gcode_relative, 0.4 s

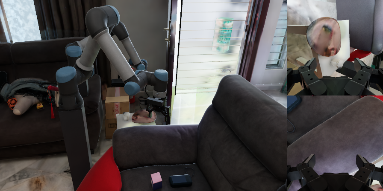R 521 -455 717, -5 -3 -100, -82 57 3, 85. L 564 327 552, -16 -77 -62, -12 -61 78, 78. Camera 238 -1575 1467, 15 88 -46, 98 -17 0

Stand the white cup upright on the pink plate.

T1 G91 G1 X0.0 Y0.0 Z0.0 A0.0 B0.0 C0.0 S85.0
T2 G91 G1 X-13.4 Y18.0 Z43.5 A4.2 B-0.9 C-0.2 S85.0
